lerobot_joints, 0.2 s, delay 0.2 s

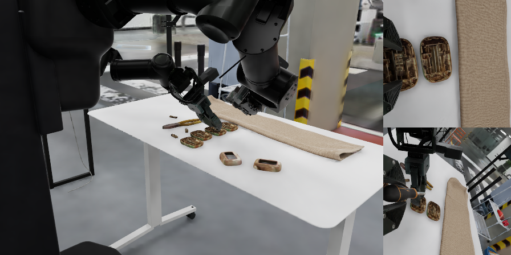R joints 141 -91 -108 -114 -98 4 26, 407 -224 175, 49 77 -40, 50 -63 -60, 26. L joints -40 13 -59 -86 84 36 65, 507 -38 21, 57 -8 -82, -13 -99 1, 48. Camera -428 -941 500, 63 70 -35, 74 -67 0
{"right_j1.pos": 141.2, "right_j2.pos": -90.8, "right_j3.pos": -108.1, "right_j4.pos": -114.3, "right_j5.pos": -97.6, "right_j6.pos": 4.2, "right_j7.pos": 25.9, "right_grip.pos": 27, "left_j1.pos": -39.7, "left_j2.pos": 13.5, "left_j3.pos": -59.3, "left_j4.pos": -86.0, "left_j5.pos": 83.7, "left_j6.pos": 36.1, "left_j7.pos": 65.1, "left_grip.pos": 49}

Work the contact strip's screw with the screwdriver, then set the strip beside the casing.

{"right_j1.pos": 141.2, "right_j2.pos": -90.8, "right_j3.pos": -108.1, "right_j4.pos": -114.3, "right_j5.pos": -97.6, "right_j6.pos": 4.2, "right_j7.pos": 25.9, "right_grip.pos": 0, "left_j1.pos": -39.7, "left_j2.pos": 13.6, "left_j3.pos": -59.3, "left_j4.pos": -86.1, "left_j5.pos": 83.8, "left_j6.pos": 36.2, "left_j7.pos": 65.1, "left_grip.pos": 23}
